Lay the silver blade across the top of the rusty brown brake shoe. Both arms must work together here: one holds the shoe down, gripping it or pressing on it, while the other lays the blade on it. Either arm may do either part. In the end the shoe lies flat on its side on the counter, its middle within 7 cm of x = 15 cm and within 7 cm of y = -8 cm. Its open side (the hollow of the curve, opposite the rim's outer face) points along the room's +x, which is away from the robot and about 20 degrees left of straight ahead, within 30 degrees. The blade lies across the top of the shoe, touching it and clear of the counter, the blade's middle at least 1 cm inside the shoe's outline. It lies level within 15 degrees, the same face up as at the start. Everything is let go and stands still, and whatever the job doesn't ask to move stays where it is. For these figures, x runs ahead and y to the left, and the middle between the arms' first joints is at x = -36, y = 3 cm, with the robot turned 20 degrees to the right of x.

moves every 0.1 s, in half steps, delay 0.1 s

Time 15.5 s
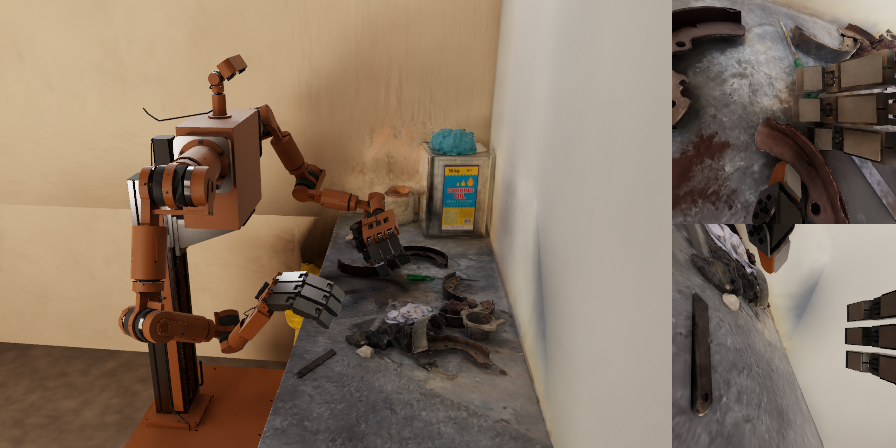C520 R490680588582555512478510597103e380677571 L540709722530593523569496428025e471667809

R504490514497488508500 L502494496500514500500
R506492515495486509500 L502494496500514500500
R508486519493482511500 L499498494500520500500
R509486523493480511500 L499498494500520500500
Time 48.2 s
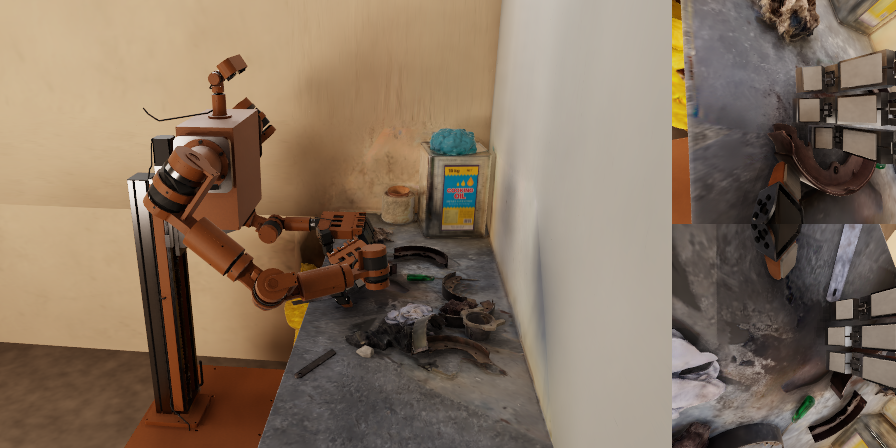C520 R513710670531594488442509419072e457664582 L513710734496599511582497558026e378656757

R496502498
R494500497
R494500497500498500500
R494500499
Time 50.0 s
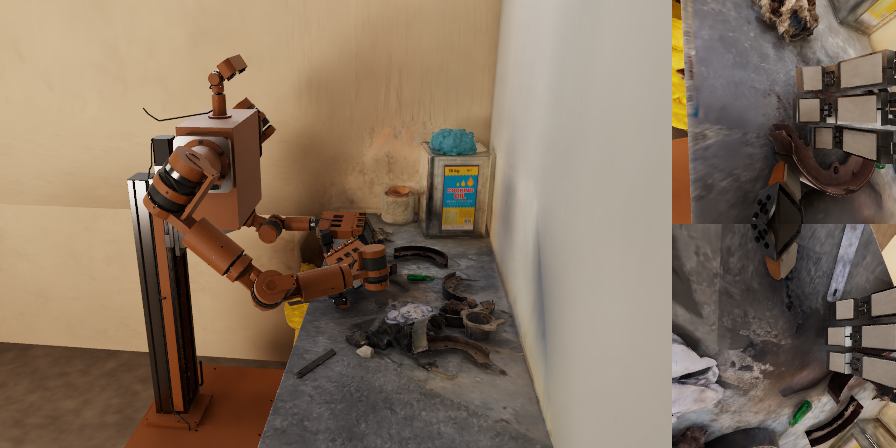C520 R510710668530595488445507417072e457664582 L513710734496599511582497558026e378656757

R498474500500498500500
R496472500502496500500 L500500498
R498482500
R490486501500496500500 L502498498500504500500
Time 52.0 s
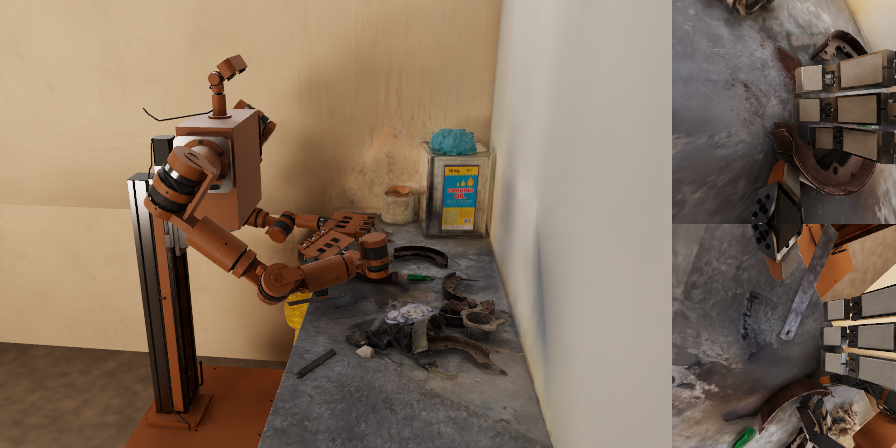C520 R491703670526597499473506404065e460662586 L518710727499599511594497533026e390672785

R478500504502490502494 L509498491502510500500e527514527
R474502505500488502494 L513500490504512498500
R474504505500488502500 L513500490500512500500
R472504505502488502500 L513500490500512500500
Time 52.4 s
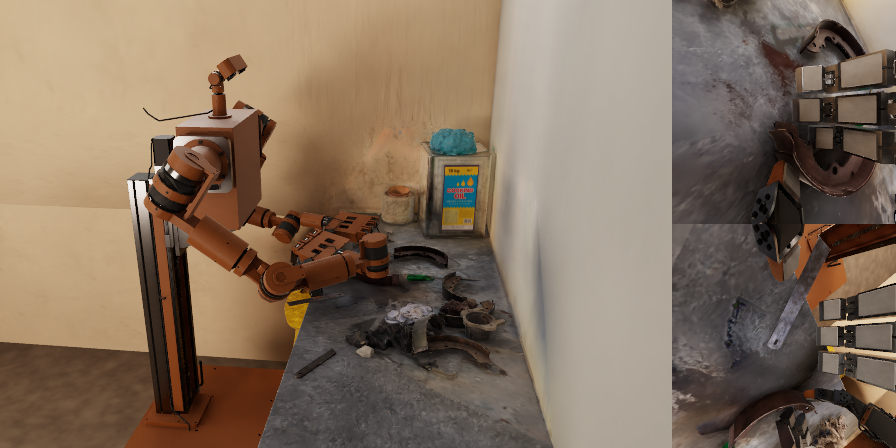C520 R485704670524597501482506402058e460662590 L520709725500599511597497526026e397676793

R474502505502486502500 L513500490502512500500
R478500502502488502500 L511500491500510500500
R480500504502490500500 L513500490500512498500
R482502504502492500500 L515498488500512498500
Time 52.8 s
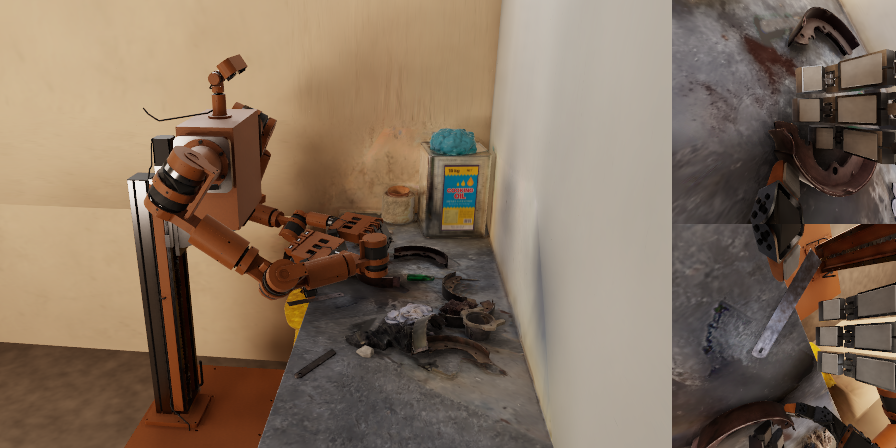C520 R480704671522597504491506401058e461662592 L522709722501599511598497517026e407678802

R482502504500492502500 L515498490500512500500
R482502504500492502500 L513500490500512500500
R486500504502492500500 L513500492502510500500
R488500501502494500500 L511500493500508500500
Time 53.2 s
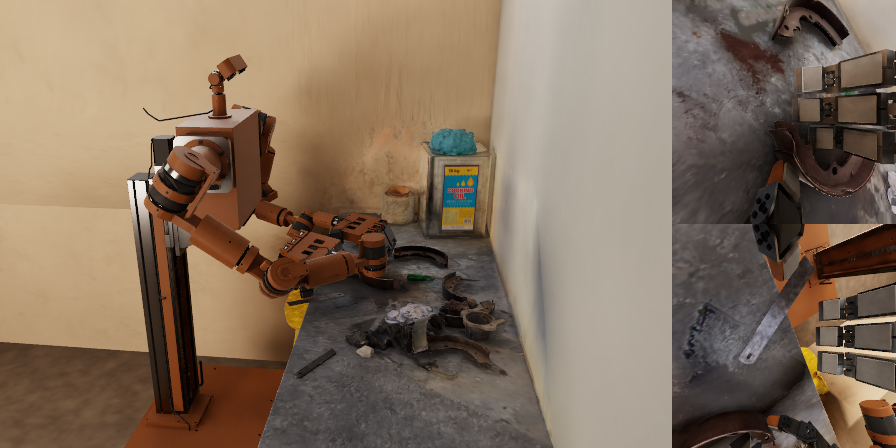C520 R476705671521598506496506400058e461662594 L525709720502599511600497508026e416679809

R488500501502494502500 L509500495500506500500e521500508
R492500503e496502517 L507500493500506500500
R494500503e494504515 L509500495502506498500
R496498502502498500500 L509500495502506500500
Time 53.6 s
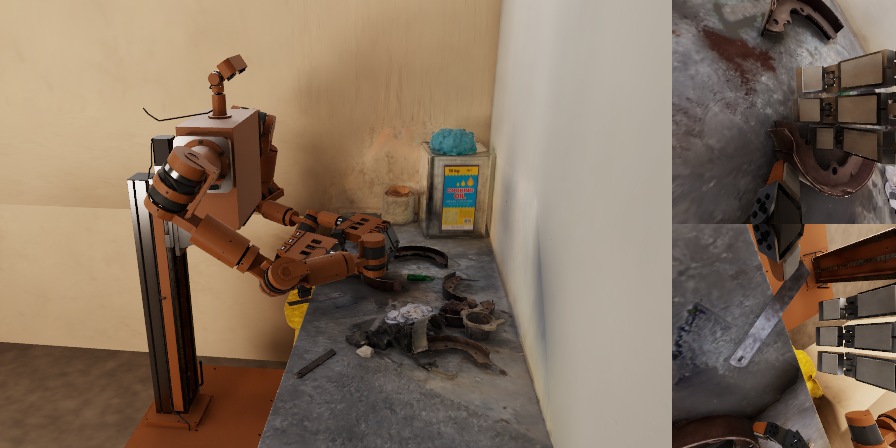C520 R474705672520598507500507400058e461662596 L527709719502599511600497504026e422679812

R496500502 L507500495500506500500
R496500502500498500500 L507500495500506498500
R496500500 L506500495
R496500502502498500500 L504498496500504500500
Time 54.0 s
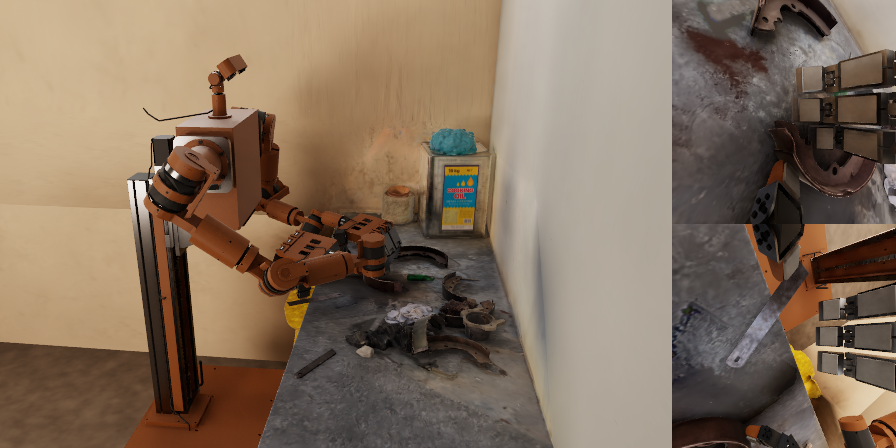C520 R473705672520598508501508400058e460663597 L529709718504599511600497499026e427678814

L504500498
R498498502 L506500497500504500500
R498500500500498500500 L504500498
R498500500 L504500498
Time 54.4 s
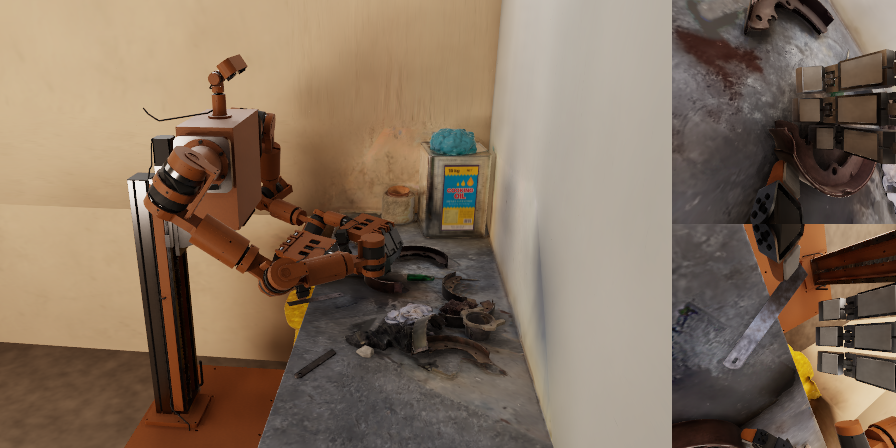C520 R473705672519598508502508400058e460663598 L530709717504599511600497497026e430678815

L502500498500502500500
L502500498
L504500496500504500500
L504500496
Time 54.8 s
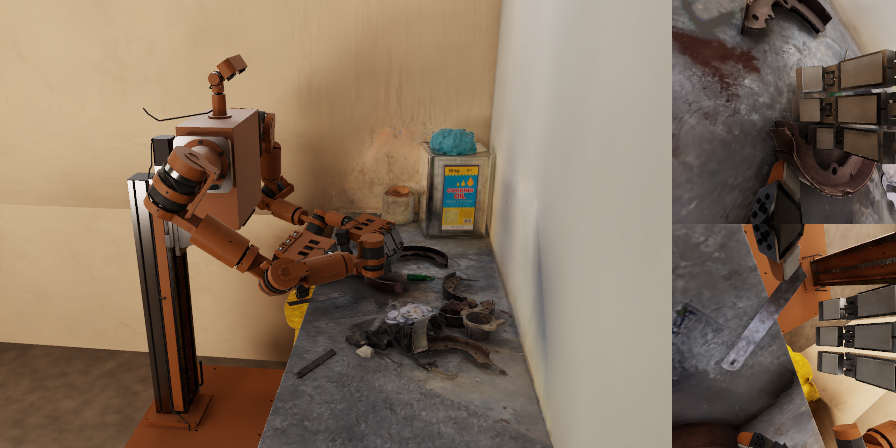C520 R472705672519598508503507400058e460663598 L530709717504599511600497495026e431677816

L504500498500504500500
L504500498
L504500498
L504500498500502500500
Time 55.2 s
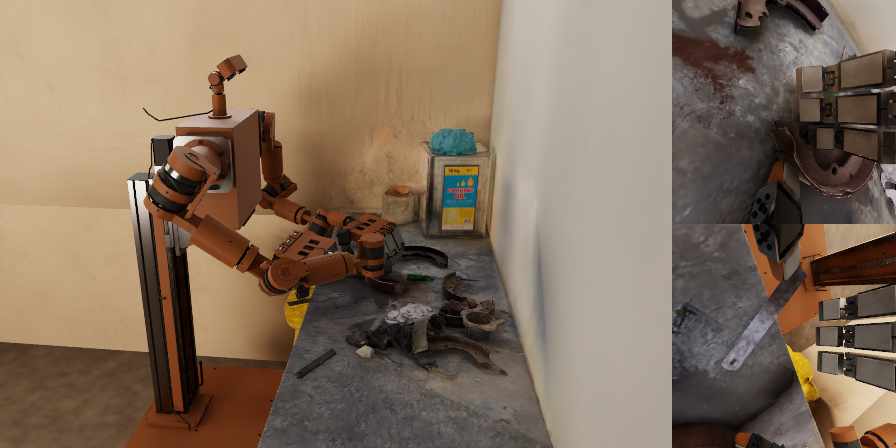C520 R472705672519598508503507400058e460662598 L531709716504599511600497493026e434677817

hold
hold
hold
hold
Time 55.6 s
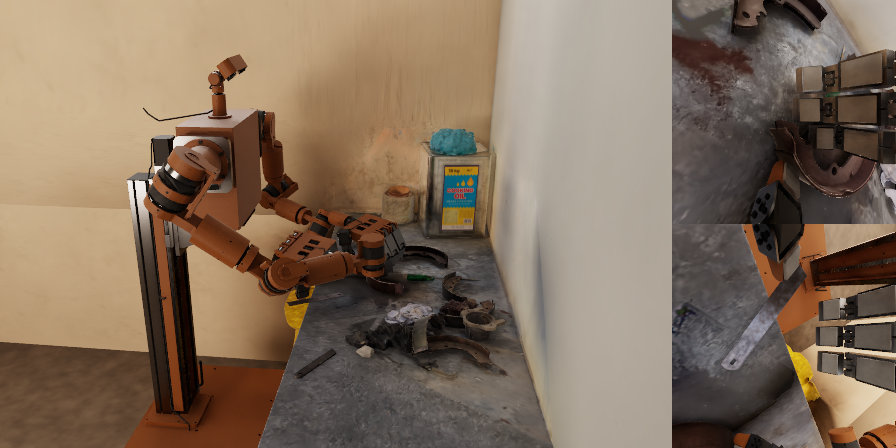C520 R472705672519598508503507400058e460662598 L532709716504599511600497492026e435677817

R498510500500498500500 L500500498500500500506
R494520501 L500500498500500500506
R494524501500498500500 L500500500500500500513
R494526501 L500500500500500500514
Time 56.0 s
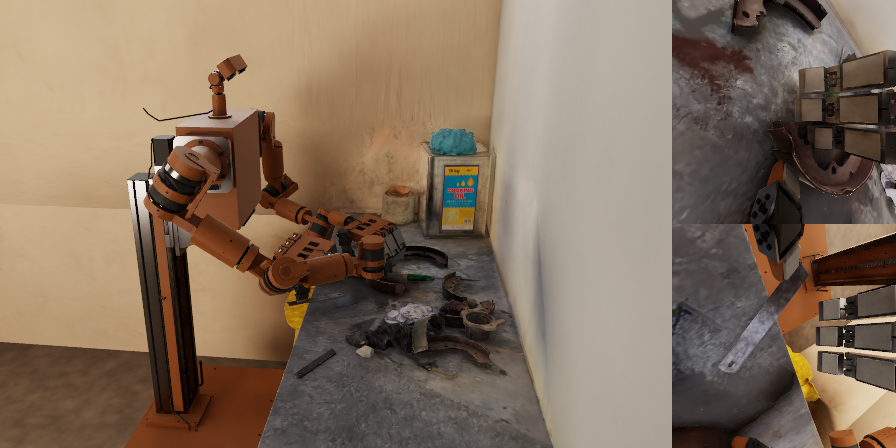C520 R472708672519598509504508400058e460662599 L532709716504599511600497492036e435677817

R496526498500498500500
R498522498500498500493 L500492500500500500512
R500520500498498500493 L500482500500500500511
R500512500500500500491 L500476504500502500507
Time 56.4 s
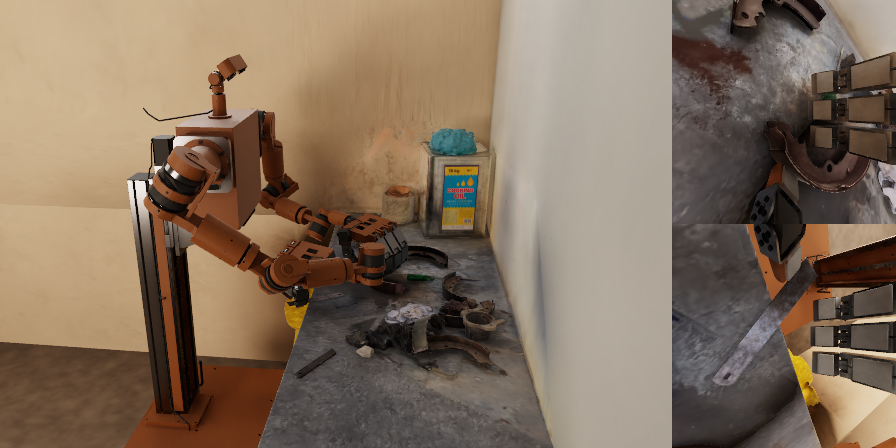C520 R471713672519598509505508400050e460662601 L531708716504599510600497492052e436676818

R498504500500500500489 L499474506500502500507
L501472506
L500476504
R502502500500500500490 L498486514502502502513
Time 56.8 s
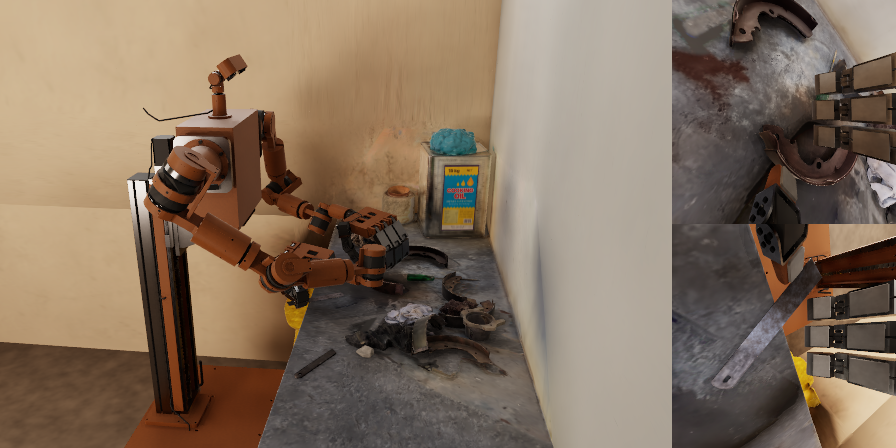C520 R471714672519598509505508400039e461662601 L531702716504599510600497491058e439674823

R502502500500500500490 L495492525502504504514
L495494529502506504500
L495494529502506504500
R500502500 L497496523
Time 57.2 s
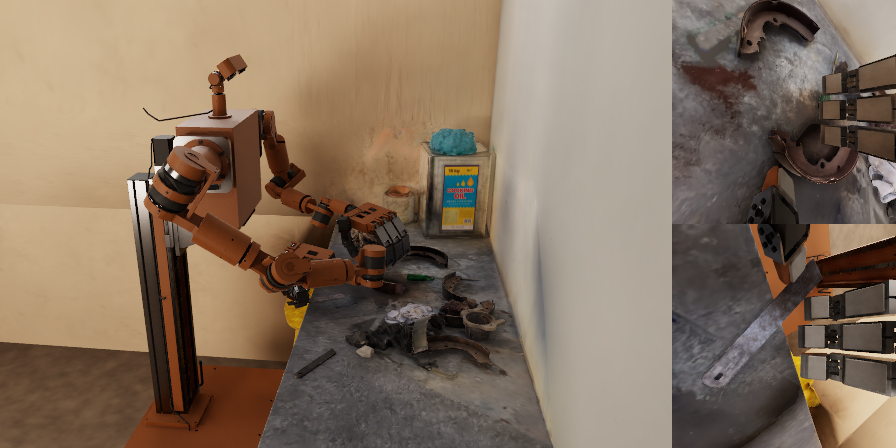C520 R471714672519598509505508400028e461662602 L530700721502599511599500488071e442670830

R500502500500500500493 L497498523502504502514
R500500500500500500493 L493500525502506504514
L495498527502506504500
R500502500 L495498529502506504500
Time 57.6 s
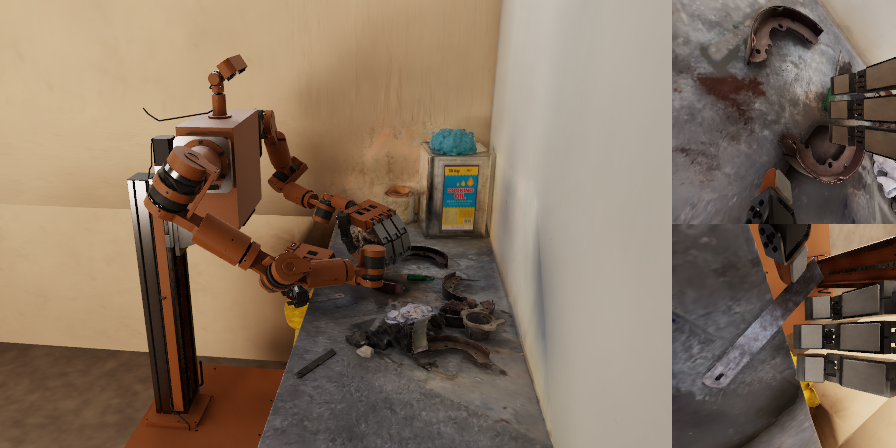C520 R471715672519598509505508400021e461662602 L529699726500599513599502484084e445666836

L495498529502506504500e498486520
L496498521e495494511
L497502523504504500515
L493498525502504504515
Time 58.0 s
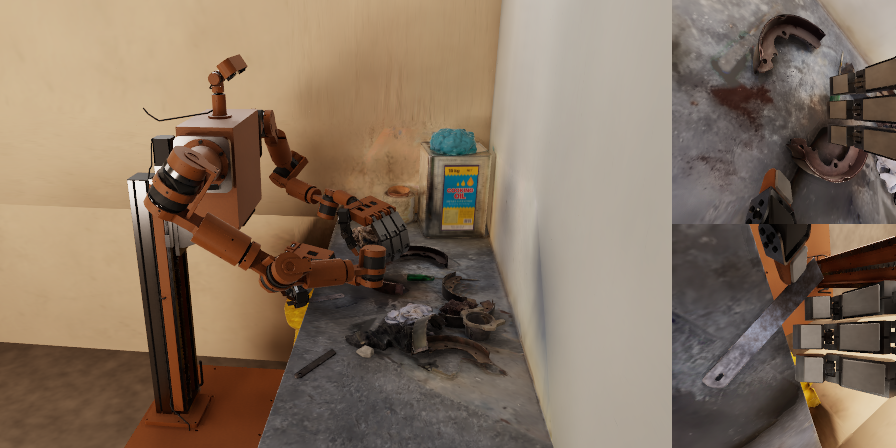C520 R471715672519598509505508400021e461662602 L529698731499599514598504481089e446662841

L495498527502504504500
L495500527502506504500
L495498527502506504500
L496498521e495494509
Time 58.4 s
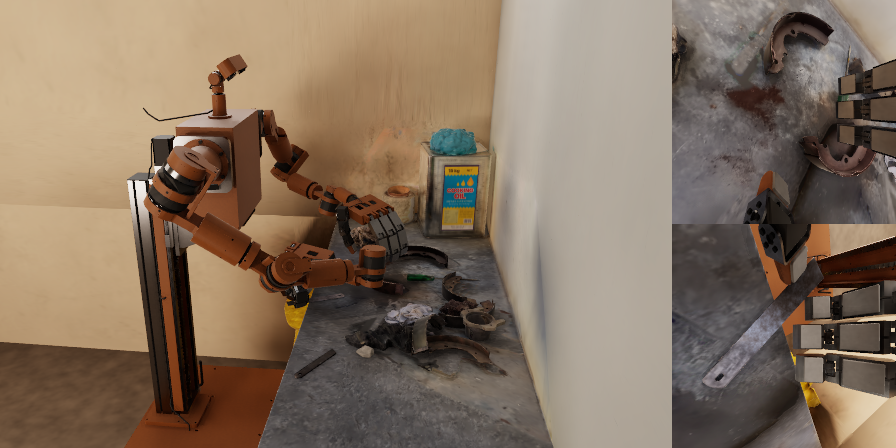C520 R471715672519598509505508400021e461662602 L527698737496599515597508477097e447658846

R500498500 L496498521502504502514e493496507
R500496500 L495500527502506502514
R500496500 L493500529502506504500
R500496500 L493500527502506504500
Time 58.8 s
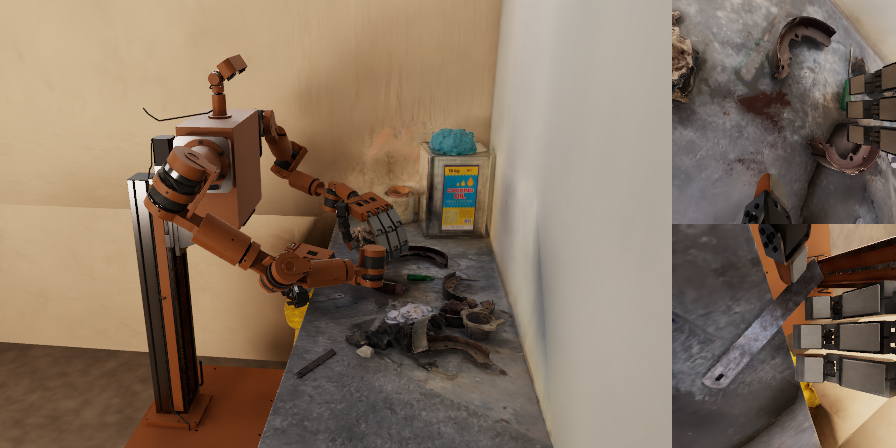C520 R471714672519598509506508400021e461662602 L526697741495598517596510473111e446655849

R500496502 L495498527502506504500
R500496500 L498498518
R500486500 L499504512502502502505
R500476500 L497510510500502502505e492508497
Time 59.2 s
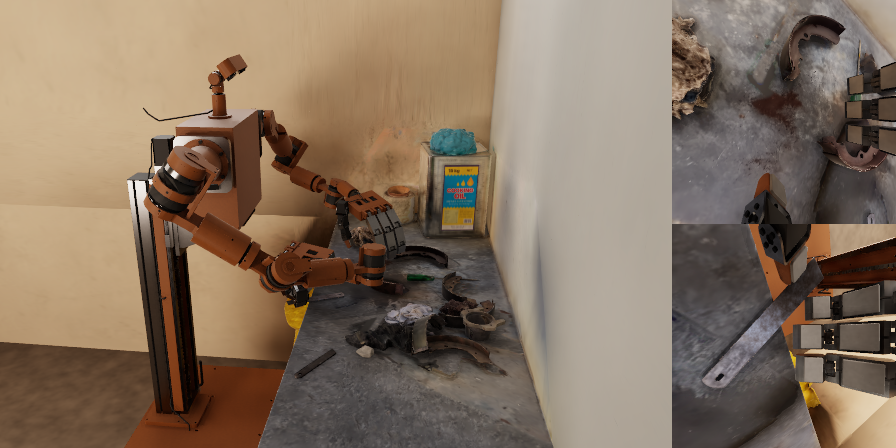C520 R471713672519598508506507400021e461662601 L525698746493598518595513470112e447652852

R500472500 L497510512e487512495
R500474500 L497508512502502500500
R500480502 L497506508
R500482502 L500508502
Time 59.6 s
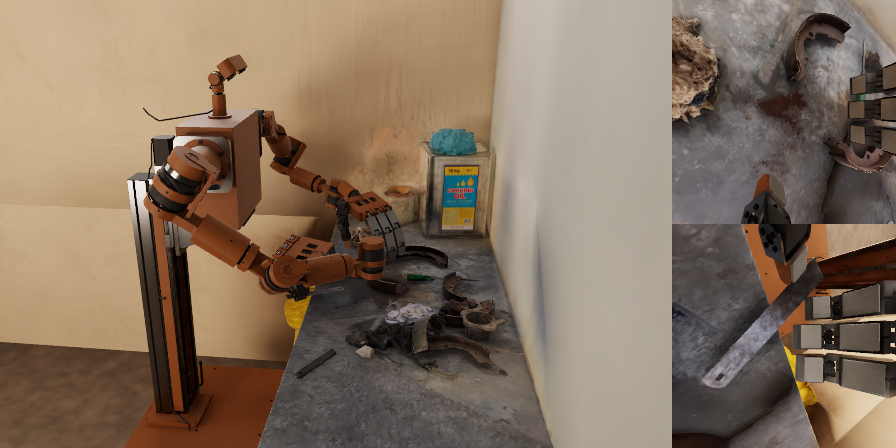C520 R471708672519598508506507400021e460662600 L524699749492598519594513469114e446652852

R500482500 L500510500
R500482500 L500508500
R500484500 L500508500
R500486500 L500508500e493514491
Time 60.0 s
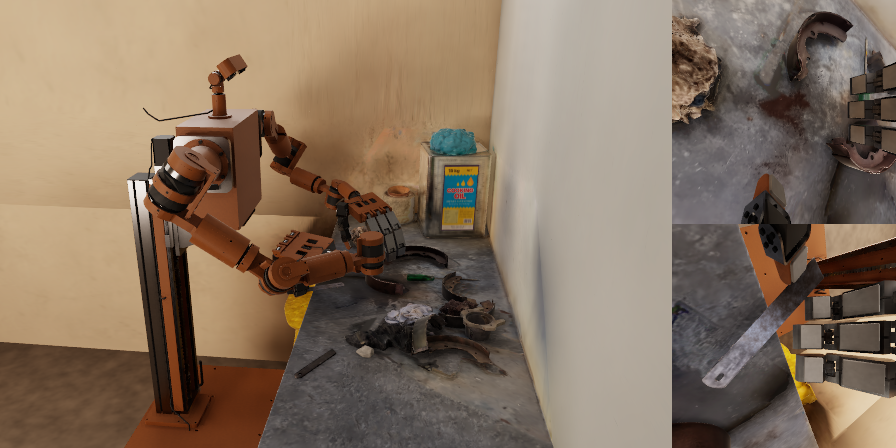C520 R471705672519598508506507400021e460662599 L525701749493598520594513469114e445653851

R500486500 L500506500e493514491
R500486500 L498506500
R500488500 L500506500
R500490500 L500506500
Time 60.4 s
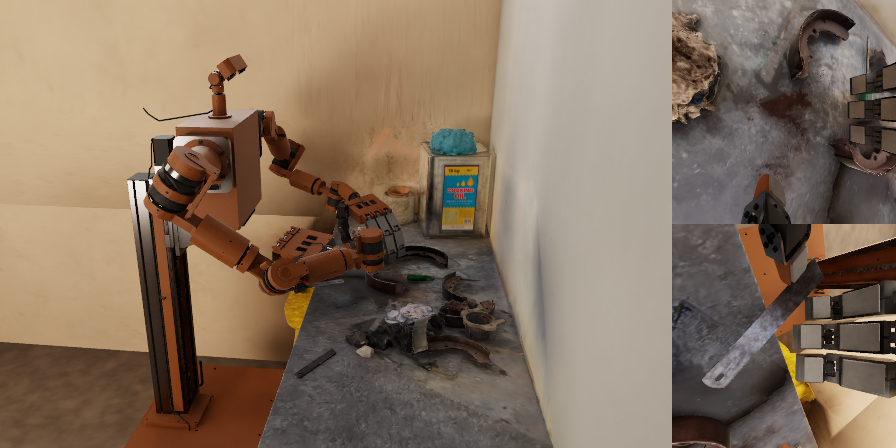C520 R471702672519598508506507400021e460662598 L525702749493598519594513469114e444655850

R500492500 L500504500
R500494500 L498504498
R500492500 L500504500
R500492502
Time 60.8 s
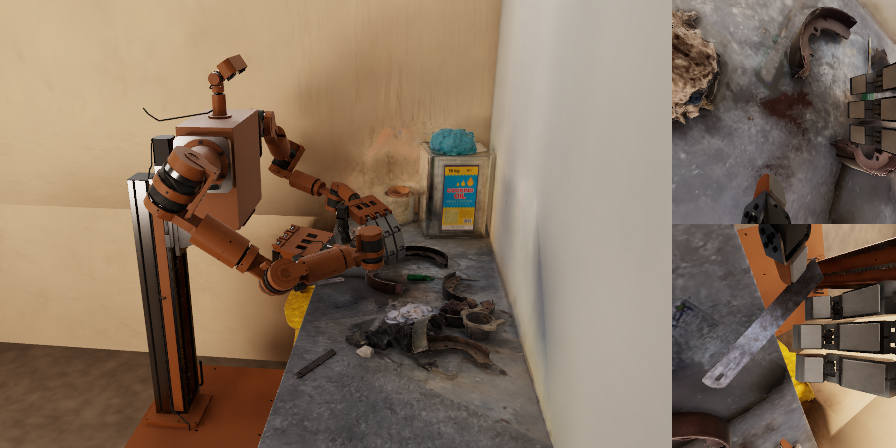C520 R471700672519598508506507400021e460662598 L525703749493598519594513469114e444655850

R500494502 L500502500
R500494500 L500504498
R500494500
R500494500 L500502500
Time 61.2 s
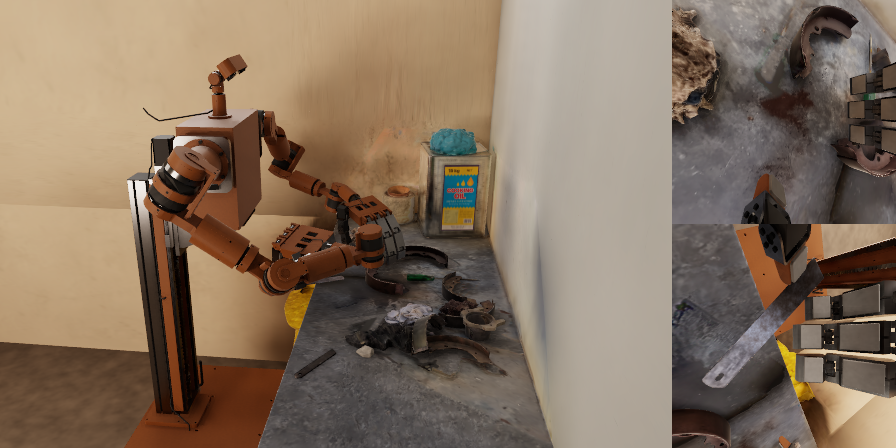C520 R470699672519598508506507400021e460662598 L525704749493598519594513469114e444656849

R500496500
R500496500e495504509 L500502500
R500494500e495504509 L500504500
R500494500
